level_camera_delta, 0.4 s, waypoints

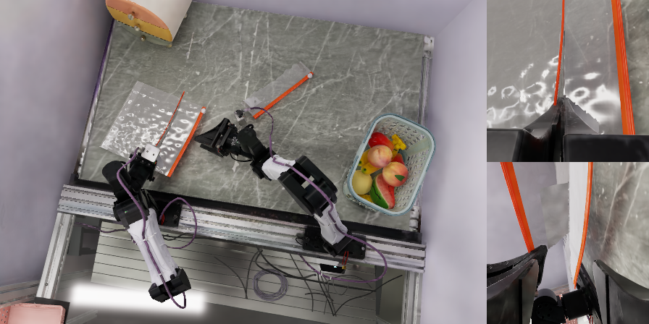R -129 1300 330, -86 27 43, 24 96 -13, 55. L -278 1275 280, 32 44 84, 90 13 -42, 2. Camera 1371, 0 98 20, 100 0 0

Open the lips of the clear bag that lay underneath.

R500497505500503502499 L504484502507506503498
